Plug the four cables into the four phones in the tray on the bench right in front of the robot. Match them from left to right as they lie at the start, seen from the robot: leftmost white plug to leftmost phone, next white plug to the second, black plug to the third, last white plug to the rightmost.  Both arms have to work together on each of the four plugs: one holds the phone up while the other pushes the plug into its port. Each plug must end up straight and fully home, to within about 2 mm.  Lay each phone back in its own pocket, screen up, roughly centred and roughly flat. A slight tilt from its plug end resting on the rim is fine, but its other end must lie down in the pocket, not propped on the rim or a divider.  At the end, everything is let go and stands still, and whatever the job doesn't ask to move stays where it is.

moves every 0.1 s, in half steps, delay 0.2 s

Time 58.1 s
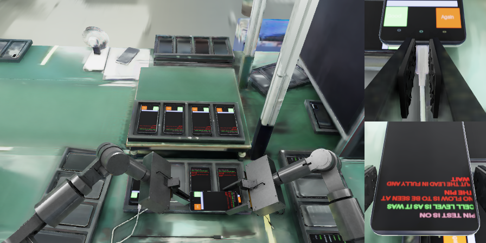C545 R540716373429570500500500600074e622683304 L508715373569572500500499400016e406677314

L498494499
L506482500500500506520
L513472500500500515519
L533480501500502535524
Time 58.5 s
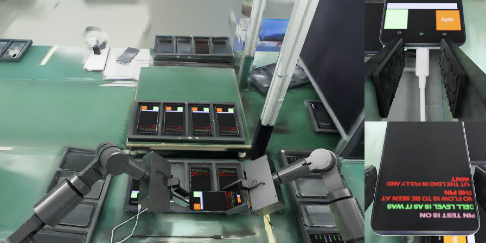C545 R540716373429570500500500600074e622683304 L508714372567574499501499400040e409674316

L549496502501502554518
L560494503504502559523
L560494501502502559518
L546496501500502544513
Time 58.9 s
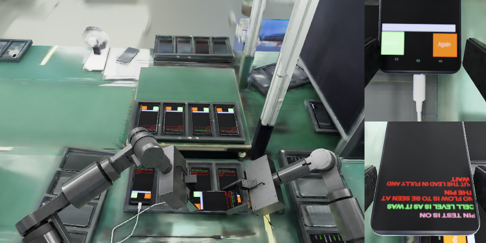C545 R540716373429570500500500600074e622683304 L517712372538592499501498400077e426659325

L535498500500502527508
L519506499500502515500
L508504502
hold
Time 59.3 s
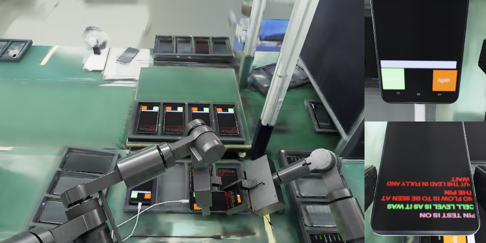C545 R540716373429570500500500600074e622683304 L525713371515599498499498400089e448642329

hold
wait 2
L498506501
L495510503502500501500
L493514502503500503493
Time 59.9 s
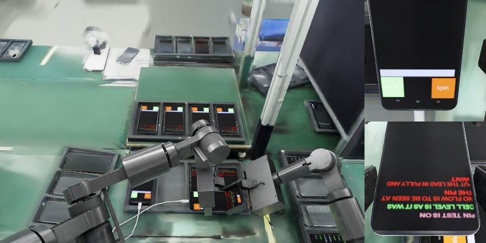C545 R540716373429570500500500600074e622683304 L525714372515599498499498400089e449641329

L493514502503500503493
L498508501502500501483
L499502502500500500485
L500502500498500499488
